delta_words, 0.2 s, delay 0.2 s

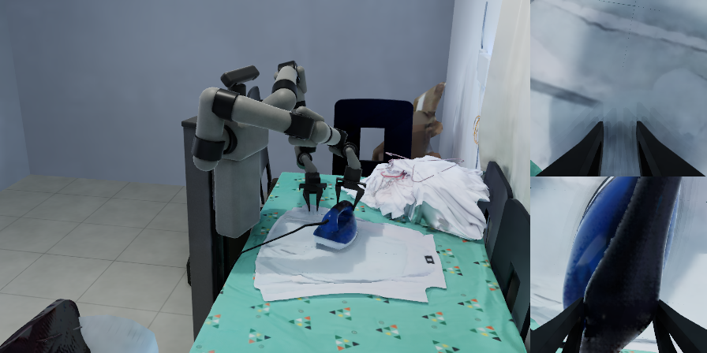R 275 775 1827, -20 95 -25, 97 16 -16, 52. L 181 862 2011, 1 83 -56, -100 1 -1, 26. Base. Camera 880, 0 34 94, 100 0 0

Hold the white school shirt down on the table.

R right 3 up 4 away 5 cw 2 tipright 3 close 41 L near 1 open 1 B500500501
